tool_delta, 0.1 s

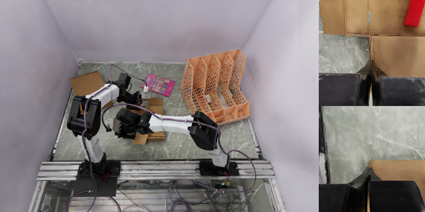R -150 873 339, -62 78 0, -4 -4 100, 1. L -83 870 512, 68 74 1, 3 -1 -100, 1. Camera 943, 3 85 52, 100 -4 0

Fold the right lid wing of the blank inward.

R504498494504500502499 L500500500500500500499
